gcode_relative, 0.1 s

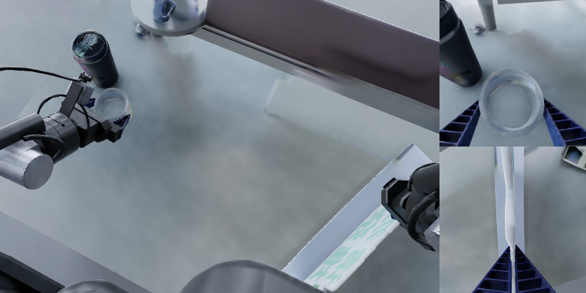R 368 -200 217, 25 -5 -97, -40 -92 -5, 6. L 383 434 72, 81 -8 -58, -9 -100 1, 84. Camera 132 33 875, 32 15 -94, 43 -90 0

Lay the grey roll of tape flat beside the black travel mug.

T1 G91 G1 X0.0 Y0.0 Z0.0 A0.0 B0.0 C0.0 S0.0
T2 G91 G1 X-5.3 Y12.3 Z-0.2 A-0.2 B-0.1 C1.8 S43.2
